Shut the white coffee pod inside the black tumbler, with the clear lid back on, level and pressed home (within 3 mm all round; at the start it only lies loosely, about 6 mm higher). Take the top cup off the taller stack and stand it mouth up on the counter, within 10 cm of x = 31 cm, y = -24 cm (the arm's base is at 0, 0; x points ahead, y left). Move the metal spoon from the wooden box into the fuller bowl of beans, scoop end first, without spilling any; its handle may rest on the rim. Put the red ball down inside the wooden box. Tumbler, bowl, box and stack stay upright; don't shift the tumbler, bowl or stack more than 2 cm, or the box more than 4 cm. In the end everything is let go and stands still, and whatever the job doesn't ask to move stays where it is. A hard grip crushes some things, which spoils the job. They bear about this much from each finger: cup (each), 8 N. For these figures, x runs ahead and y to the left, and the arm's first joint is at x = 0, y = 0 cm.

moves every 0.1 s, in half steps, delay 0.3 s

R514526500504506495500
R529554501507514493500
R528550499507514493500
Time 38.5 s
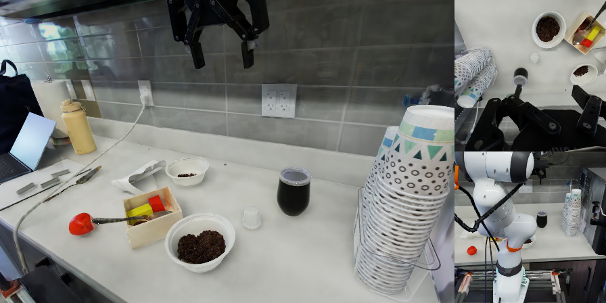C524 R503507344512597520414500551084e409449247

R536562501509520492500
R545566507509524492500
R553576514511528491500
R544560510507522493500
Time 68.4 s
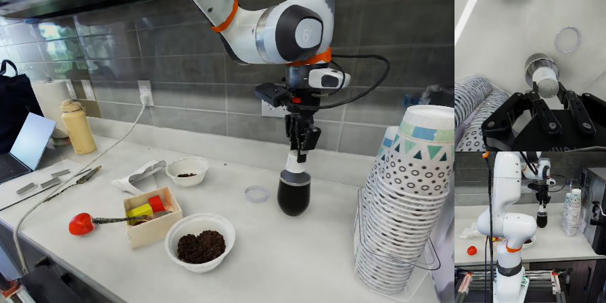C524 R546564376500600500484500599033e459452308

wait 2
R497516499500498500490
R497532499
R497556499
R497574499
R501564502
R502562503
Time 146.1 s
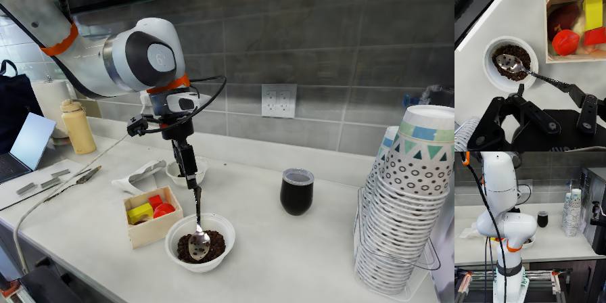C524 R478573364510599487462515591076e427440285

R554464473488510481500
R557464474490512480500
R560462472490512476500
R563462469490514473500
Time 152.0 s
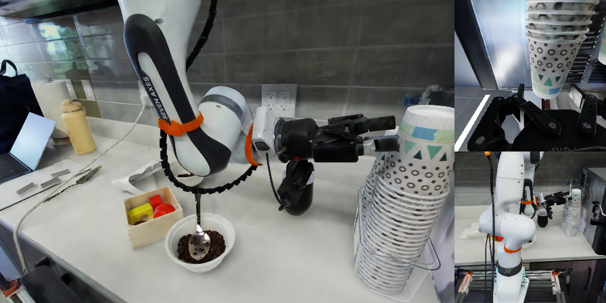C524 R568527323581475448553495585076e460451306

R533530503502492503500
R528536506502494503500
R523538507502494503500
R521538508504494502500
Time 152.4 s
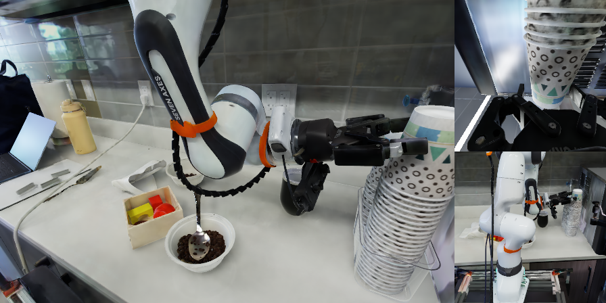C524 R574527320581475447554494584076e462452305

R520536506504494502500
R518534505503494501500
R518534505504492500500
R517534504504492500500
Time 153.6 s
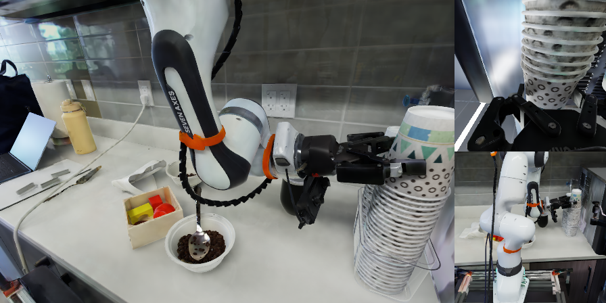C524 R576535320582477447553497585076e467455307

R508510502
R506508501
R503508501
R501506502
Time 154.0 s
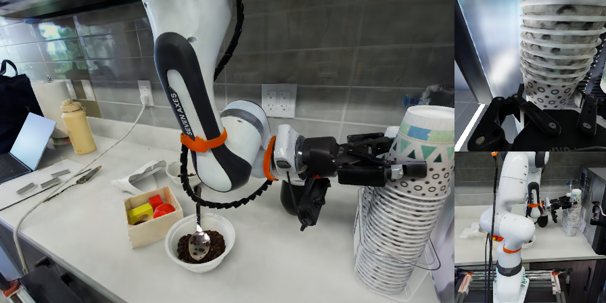C524 R576536321582477448552495585076e468456307

R498506501
R498506501
R500506500
R500506500
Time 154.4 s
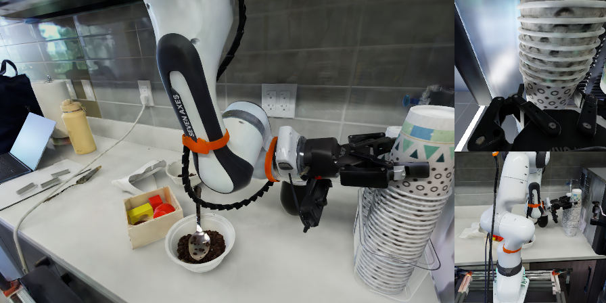C524 R577536321583476449551494586076e469456306

R500506500
R500506500
R500506500
R500504500
R500504500
R500504500
R500504500
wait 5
R500506500
R500508500
R500508500
R500508500
R500508500
R500508500
R500506500
R500506500
R500506500
R500506500
R500506500
R500506500
R500506500
R500506500
R500506500
R500506500
R500506500
R499480498
R499454498
R498420497
R497386492
R494356487
R489338483
R483332480
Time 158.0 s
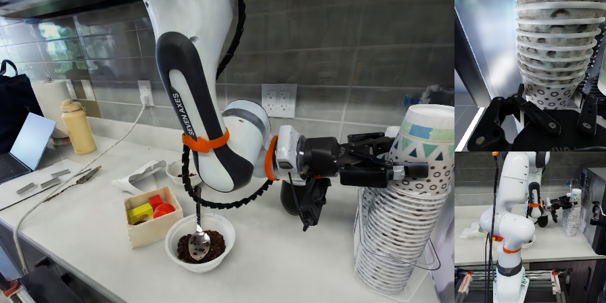C524 R578535321583478450550493586076e467455306

R477334479494502499500
R466334472492502505500
R457334466490500514500
R457370466491500513500
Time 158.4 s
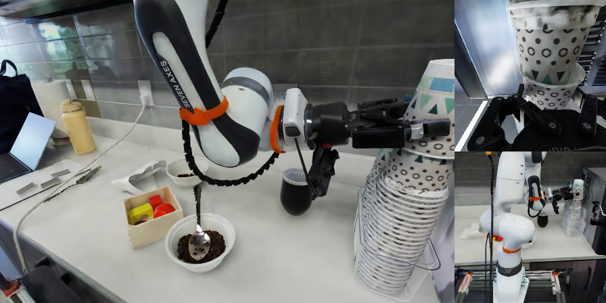C524 R579519322584478450550492586076e459449300

R433392455486502516500
R414418446483502518500
R413436444483504518500
R403456440478504521500
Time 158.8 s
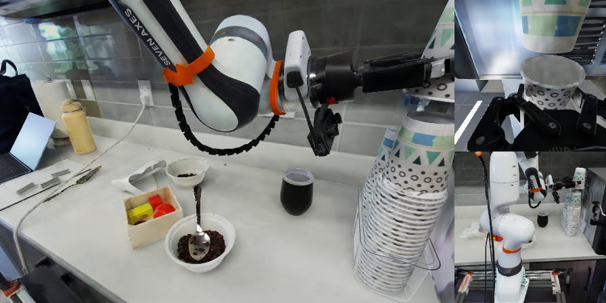C524 R578502321586482452549497587076e446443293

R397474437476504525500
R395486439474504526500
R397504442468504527500
R400518447464506530500
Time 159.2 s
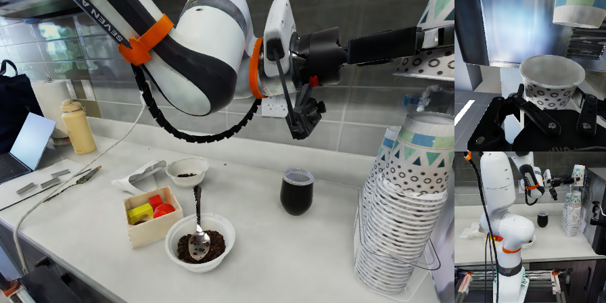C524 R571497317587486453548506587076e434440287

R418514457470506524500
R430526464467506526500
R436534470463506528500
R442544472458506534500
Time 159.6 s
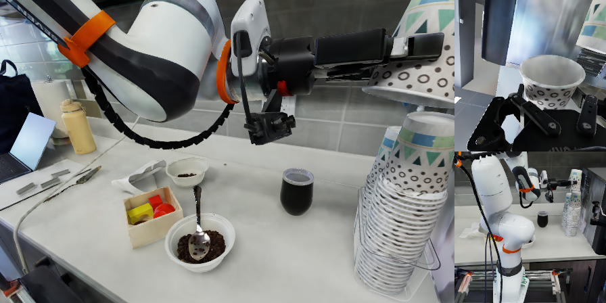C524 R560502311588493454546525585076e422440281

R445548476456506535500
R451546479454506536500
R458544482454506536500
R464544485452506537500
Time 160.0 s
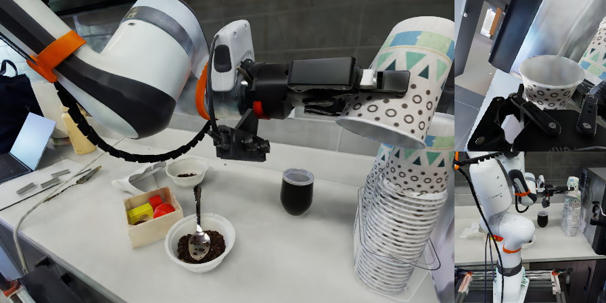C524 R552512308588500453542545579076e419440279

R468544487452506537500
R474544488452506537500
R475544490452506537500
R476542489452506537500
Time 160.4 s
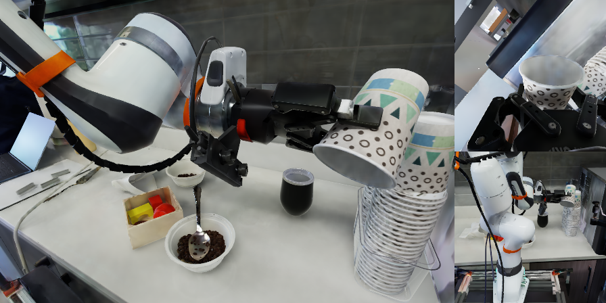C524 R546524307587508451530570565076e420440280

R479540489452506537500
R480536491452506537500
R483532492452508537500
R486528492452508537500
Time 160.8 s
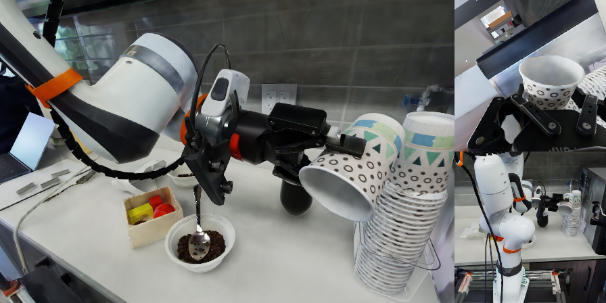C524 R543534306584515449514586548076e425440283

R489526493450508536500
R489522493450508536500
R489522493450508536500
R491522494452508537500
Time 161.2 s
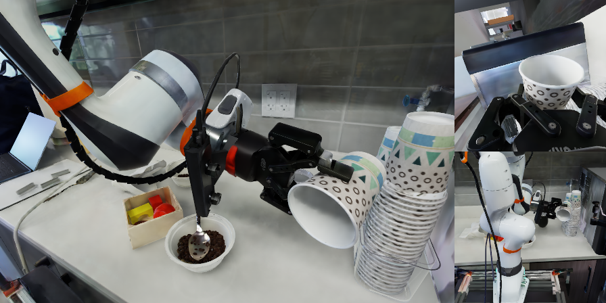C524 R540544306580522445495595530076e430440287

R491520494452508537500
R491518494452508537500
R491518494454508539500
R491518494454508539500
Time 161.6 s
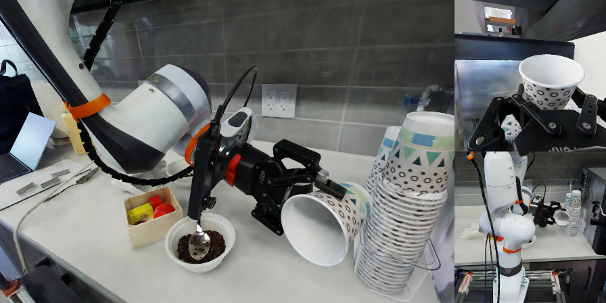C524 R539553306575526439475596510076e438441291

R491516494455508540500
R491516494455508540500
R492514495455508540500
R492514495456508542500
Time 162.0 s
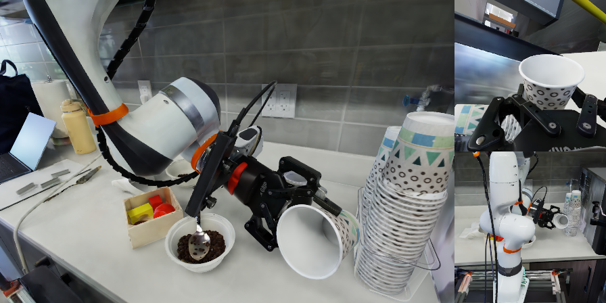C524 R537561305569529433455589492076e446444296

R493514497456510542500
R493512497457510544500
R493512497457510544500
R492512498458510546500
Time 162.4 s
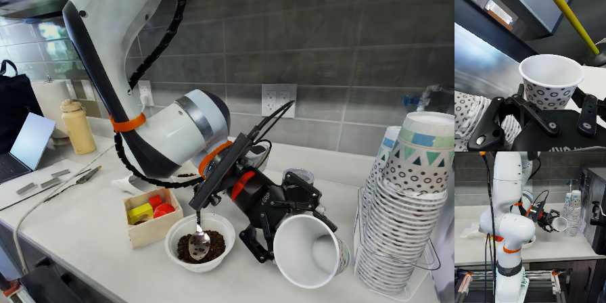C524 R535568305561531427436574478076e454447301

R492512498459510544500
R493510500461510546500
R494508499462510545500e536538539
R497496499471510533500e521526529
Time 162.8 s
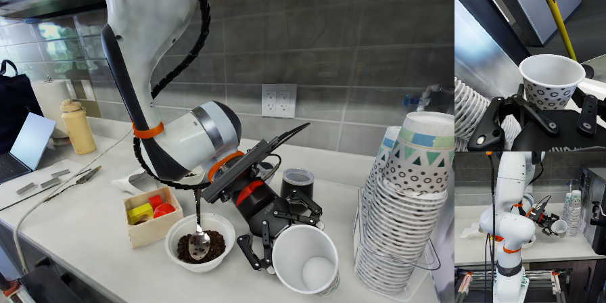C524 R534575304552531420420552469076e462452306

R499490498472510530500
R499486498475510528500
R498484497475508528500
R498478497478508521500
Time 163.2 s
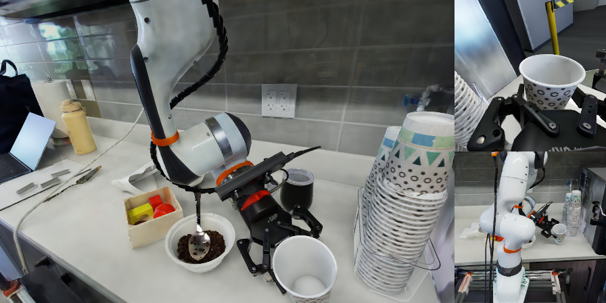C524 R533582304543531415411529465076e469458310

R498478497480508520500
R498478497481508519500
R499478498481508519500
R501476497480508517500
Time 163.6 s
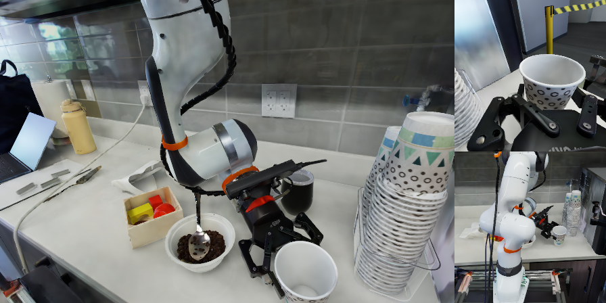C524 R532585304538530412407514465076e472462313

R501472497484508512500
R501468497487506506500
R501464497490506504500
R498464497491506501500
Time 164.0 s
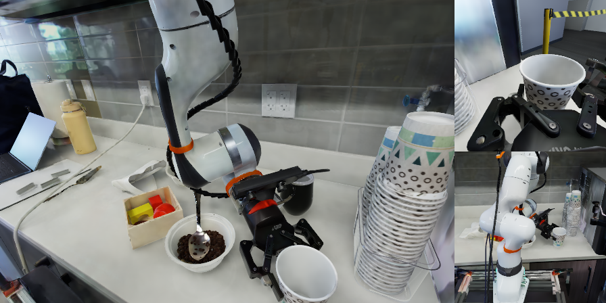C524 R532587304534528410406504466076e475465315

R498464497491506501500
R498464497491506501500
R499468498493504500500
R500474500
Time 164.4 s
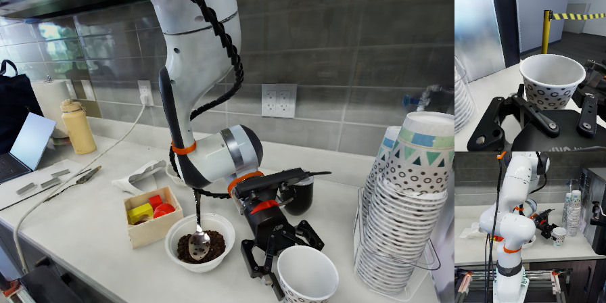C524 R532588304533528410406501466076e476466315

R500482500
R499488498
R499492498
R499494498
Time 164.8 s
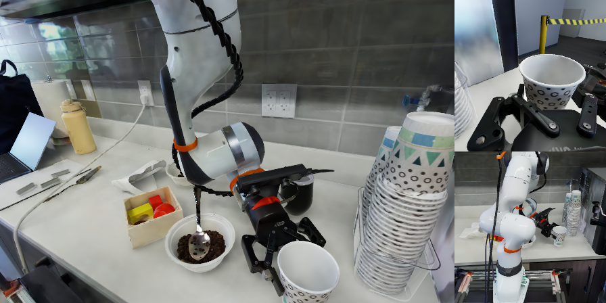C524 R532584304530525408405500469076e475466316

R499496498
R498498497
R498500497
R497500495
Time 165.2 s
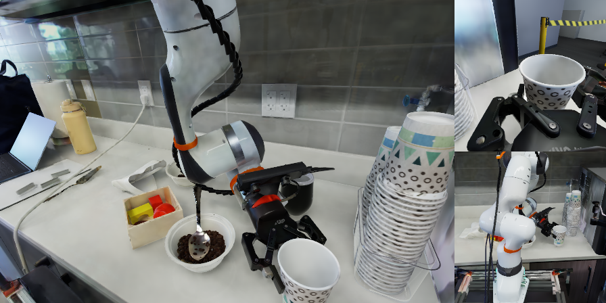C524 R532583304530524408405500469076e475465316

R498502497
hold
hold
hold
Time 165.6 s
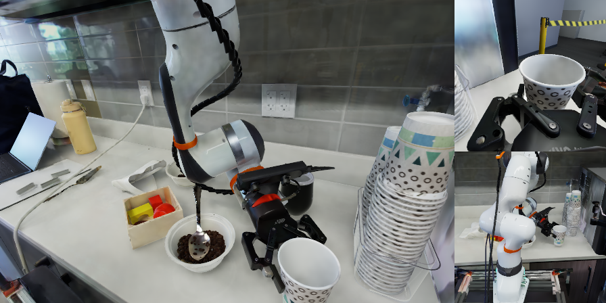C524 R532583304530524408405500469076e475465316

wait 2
R501510502
R501518502
R501524502
R501530502
R504534502
R504538502
R505536504
R508532505
